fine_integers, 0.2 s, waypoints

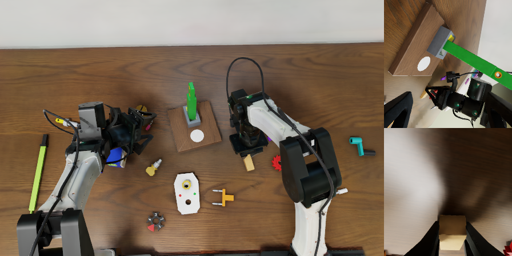R 322 -144 16, -25 -7 -97, 24 -97 1, 22. L 375 149 149, 47 -70 -54, 58 -22 79, 70. Camera 50 42 932, 38 -1 -93, -3 -100 0
32220,-14427,1550,30552,3627,-4045,2249,37529,14881,14915,19023,9827,1262,7030

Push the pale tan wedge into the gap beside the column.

32198,-14434,2669,30557,3629,-4018,0,37513,14864,14904,19013,9829,1238,6980
